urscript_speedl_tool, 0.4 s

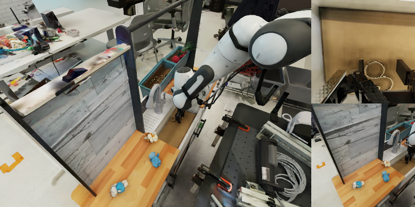R 156 760 616, 8 100 -5, -45 -1 -89, 55. Camera 800, 0 71 70, 100 0 0

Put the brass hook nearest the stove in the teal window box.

speedl(in_tool([-0.001, 0.000, 0.001, 0.00, -0.01, 0.01]), a=5)
rq_move(98)
